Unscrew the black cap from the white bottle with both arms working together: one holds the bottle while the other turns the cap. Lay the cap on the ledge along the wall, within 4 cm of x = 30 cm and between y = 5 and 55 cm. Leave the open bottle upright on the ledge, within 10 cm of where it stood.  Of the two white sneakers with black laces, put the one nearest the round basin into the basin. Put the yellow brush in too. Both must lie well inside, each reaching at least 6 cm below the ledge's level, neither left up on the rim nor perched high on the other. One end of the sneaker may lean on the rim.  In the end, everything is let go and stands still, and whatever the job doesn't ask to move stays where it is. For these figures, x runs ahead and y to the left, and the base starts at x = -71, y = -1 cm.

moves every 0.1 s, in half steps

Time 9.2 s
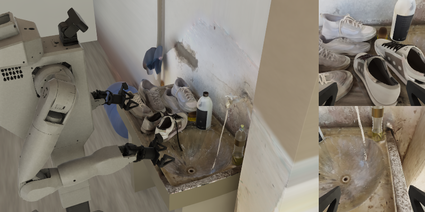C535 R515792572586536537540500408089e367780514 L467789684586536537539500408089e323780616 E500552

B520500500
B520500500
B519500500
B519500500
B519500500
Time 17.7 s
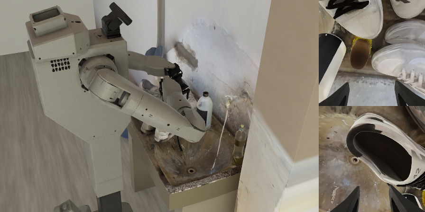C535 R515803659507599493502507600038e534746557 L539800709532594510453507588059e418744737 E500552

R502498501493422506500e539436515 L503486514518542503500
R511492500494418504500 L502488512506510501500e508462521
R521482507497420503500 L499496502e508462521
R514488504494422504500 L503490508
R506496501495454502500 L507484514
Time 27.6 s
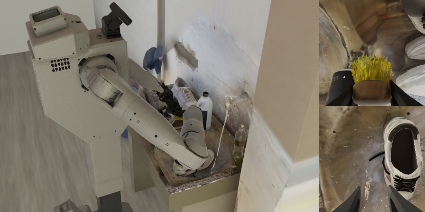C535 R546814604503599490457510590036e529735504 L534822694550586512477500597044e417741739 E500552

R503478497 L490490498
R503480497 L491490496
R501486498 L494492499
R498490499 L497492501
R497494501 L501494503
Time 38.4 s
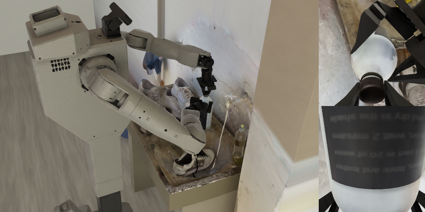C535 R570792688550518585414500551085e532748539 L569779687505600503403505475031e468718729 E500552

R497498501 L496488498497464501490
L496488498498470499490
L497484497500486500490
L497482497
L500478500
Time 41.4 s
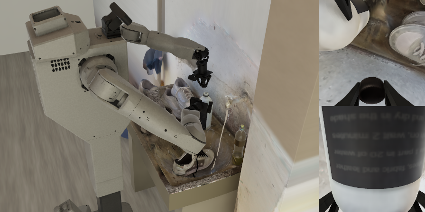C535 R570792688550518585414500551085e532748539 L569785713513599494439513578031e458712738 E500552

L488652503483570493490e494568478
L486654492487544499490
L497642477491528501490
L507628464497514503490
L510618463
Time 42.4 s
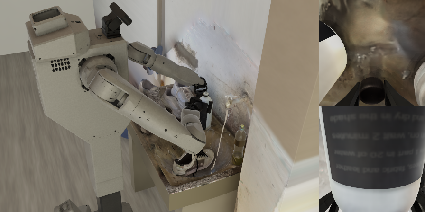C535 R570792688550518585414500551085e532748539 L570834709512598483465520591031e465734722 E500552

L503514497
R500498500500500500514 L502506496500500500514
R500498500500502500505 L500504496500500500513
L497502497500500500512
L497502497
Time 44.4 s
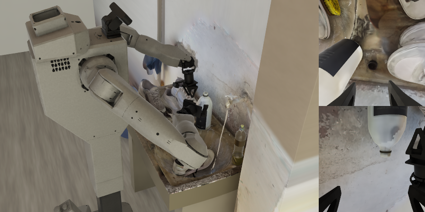C535 R558774654553518583415500553088e529735504 L550797708512598483465520591042e442715745 E500552

R492494503 L501494498
R492496503 L501494498
R492496503 L501494498
R495496502 L502494501
R497496503 L502496501
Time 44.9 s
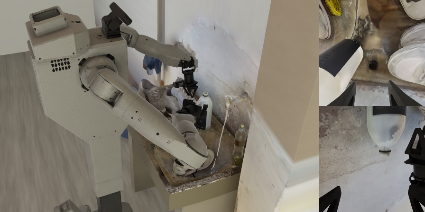C535 R558774654552518583415500553088e529735504 L550797708512598483465520591042e442715745 E500552

L502496501
hold
hold
hold
hold
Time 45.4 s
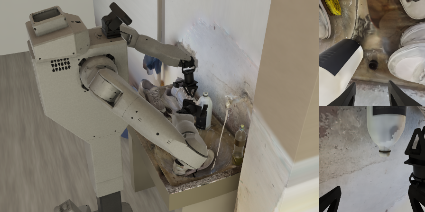C535 R557774654552518583415500553088e529735504 L550797708513598483465520591042e442715745 E500552

hold
hold
hold
hold
hold
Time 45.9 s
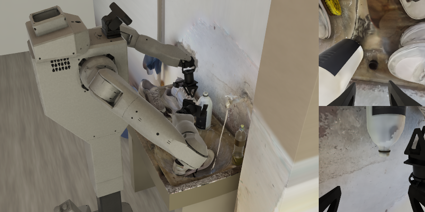C535 R557774655552518583415500553088e529735504 L550797708513598483465520591042e442715745 E500552

done
